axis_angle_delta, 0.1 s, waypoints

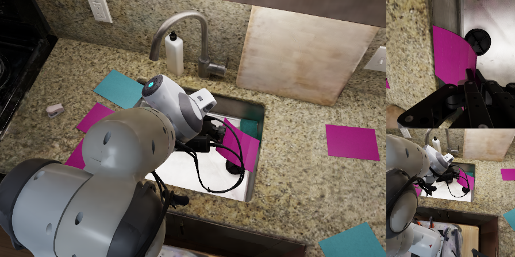R 434 -196 102, 2 -54 -84, 14 84 -53, 2. Camera -3 -165 1023, 46 5 -89, 12 -99 0

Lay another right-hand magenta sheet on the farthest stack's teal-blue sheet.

position: 1.3 6.2 4.0; rotation: 0.96 -0.24 -0.13 16.1; gripper: 0.0
